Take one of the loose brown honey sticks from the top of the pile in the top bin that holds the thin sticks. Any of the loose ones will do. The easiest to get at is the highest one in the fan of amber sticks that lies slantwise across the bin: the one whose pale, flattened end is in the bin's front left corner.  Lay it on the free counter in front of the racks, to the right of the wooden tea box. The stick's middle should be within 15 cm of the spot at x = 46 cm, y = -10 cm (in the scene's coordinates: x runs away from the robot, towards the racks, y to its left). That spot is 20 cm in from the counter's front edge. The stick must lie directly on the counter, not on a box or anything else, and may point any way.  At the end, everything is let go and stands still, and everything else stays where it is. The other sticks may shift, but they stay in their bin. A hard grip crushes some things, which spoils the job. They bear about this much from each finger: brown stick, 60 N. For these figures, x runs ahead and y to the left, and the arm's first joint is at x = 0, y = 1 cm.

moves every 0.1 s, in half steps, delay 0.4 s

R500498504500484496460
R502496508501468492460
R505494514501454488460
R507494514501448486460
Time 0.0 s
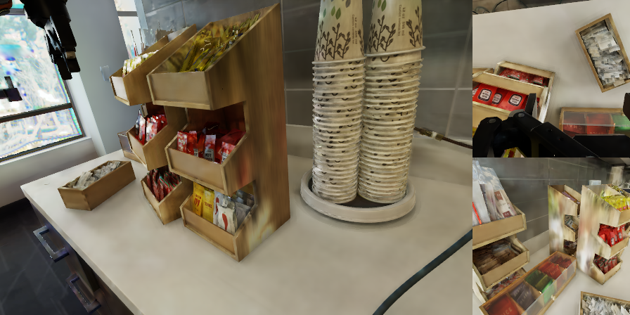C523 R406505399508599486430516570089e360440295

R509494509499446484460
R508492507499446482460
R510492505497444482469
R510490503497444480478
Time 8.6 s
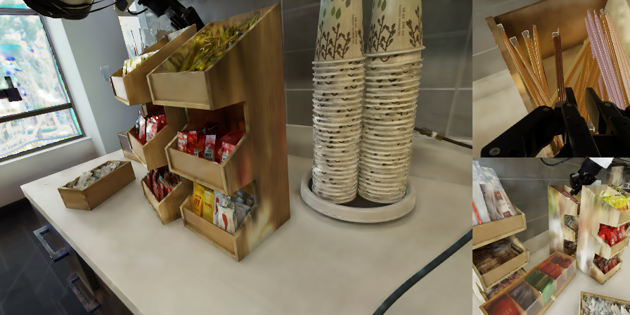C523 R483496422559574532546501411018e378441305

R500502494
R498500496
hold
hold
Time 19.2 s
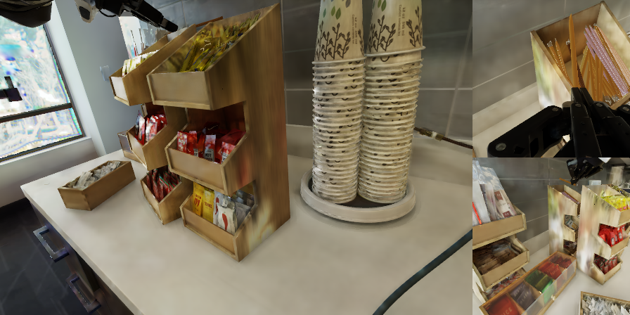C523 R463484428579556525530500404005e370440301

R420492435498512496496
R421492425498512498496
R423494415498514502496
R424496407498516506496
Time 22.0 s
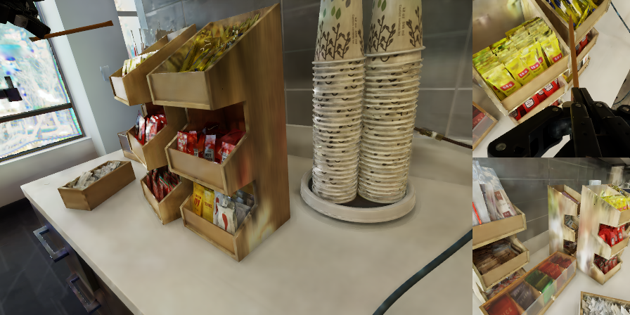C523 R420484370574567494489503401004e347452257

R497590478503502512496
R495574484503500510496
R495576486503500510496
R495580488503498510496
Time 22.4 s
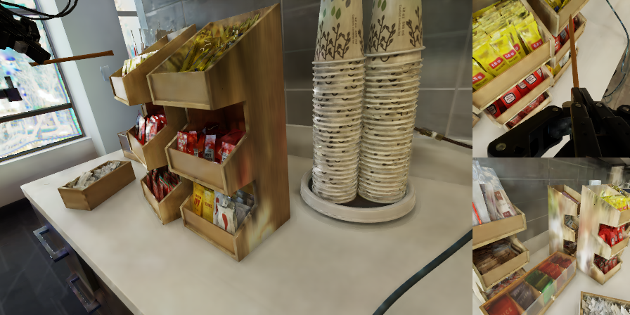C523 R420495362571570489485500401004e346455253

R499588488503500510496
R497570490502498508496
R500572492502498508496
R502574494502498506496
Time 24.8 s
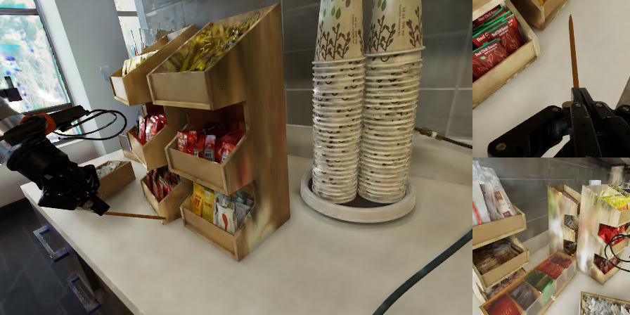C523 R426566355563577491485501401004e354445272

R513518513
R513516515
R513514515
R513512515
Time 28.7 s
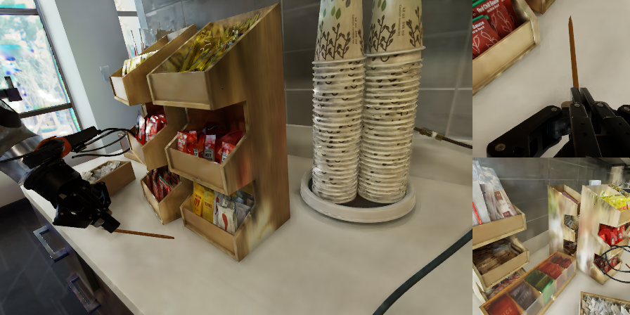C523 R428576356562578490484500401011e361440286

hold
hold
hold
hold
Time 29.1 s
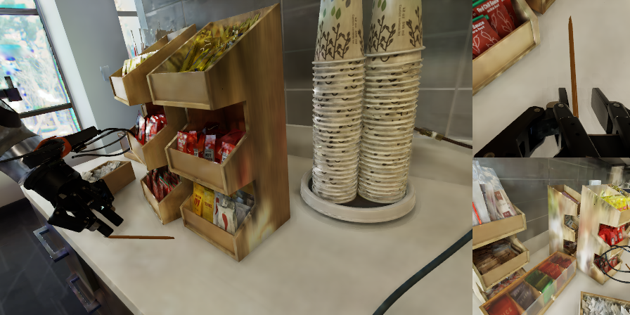C523 R428576356562577490484500401031e361441286

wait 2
R496484504
R492470504
R475440516
R459416525
R438392538
R425380545
R442410532498494502500
R465446516498494504500
R488480501496496506500
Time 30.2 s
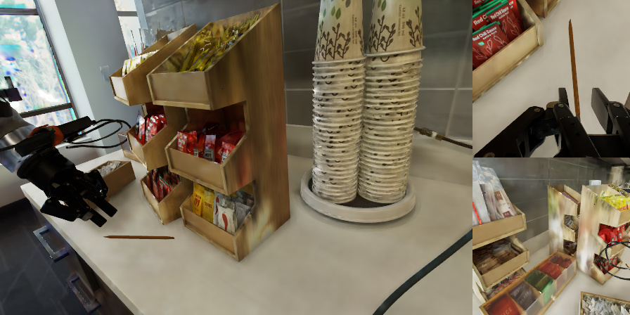C523 R425571358562577489482500402031e359441281

R500498494494498506500
R500502494494498506500
R500502496494498506500
R502502496496500504500
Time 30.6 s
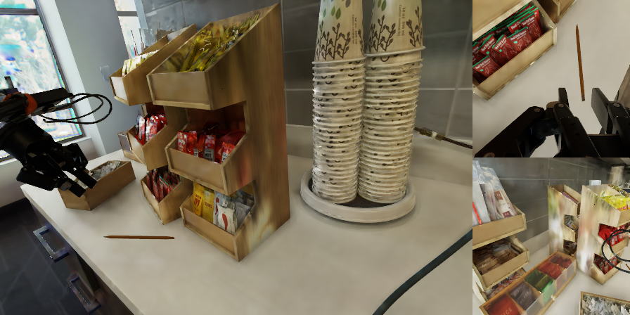C523 R416556364564576491484503401031e357445268

hold
R504498500
R502498502
R502498504
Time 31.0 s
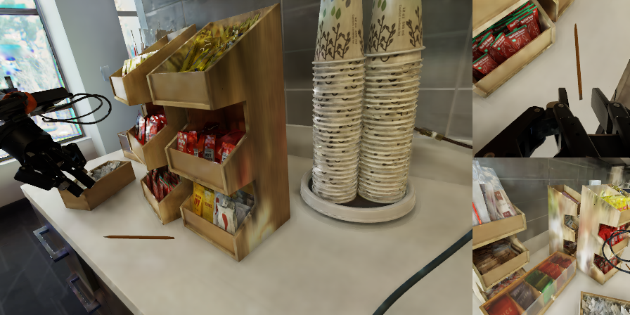C523 R415556364563577491484501401031e356445268

hold
hold
hold
hold
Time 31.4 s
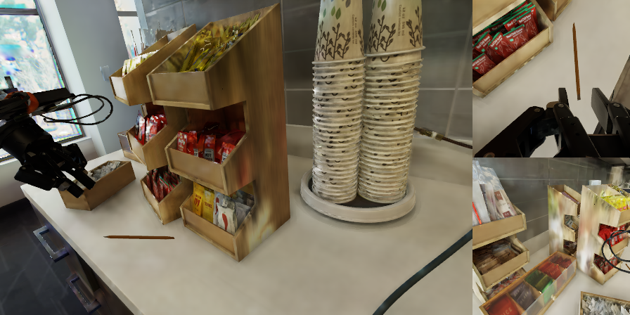C523 R416556363562578490484500401031e356445268

hold
hold
hold
hold
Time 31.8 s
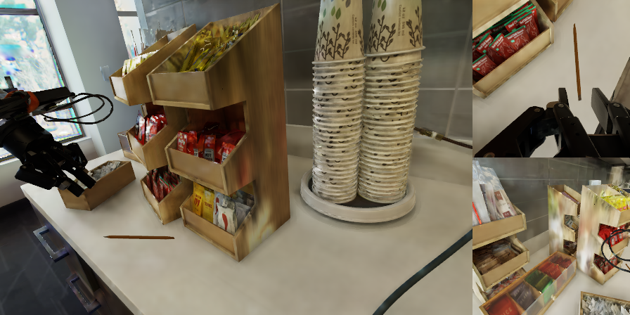C523 R416556363562578490484500401031e356445268

hold
hold
hold
hold
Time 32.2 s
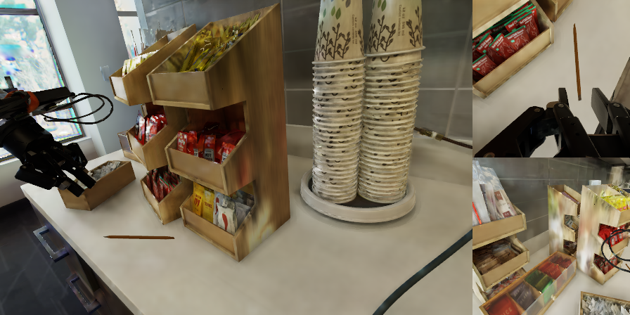C523 R416556363562578490484500401031e356445268

hold
hold
hold
hold
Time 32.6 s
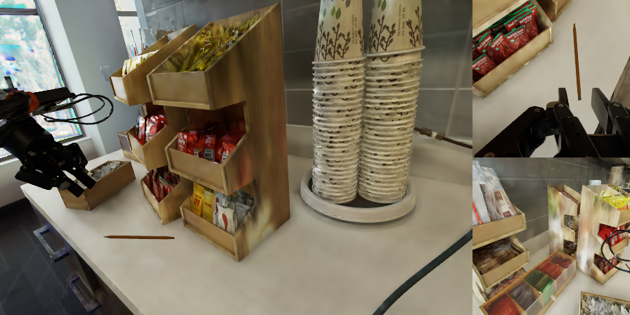C523 R416556363562578490484500401031e356445268

done
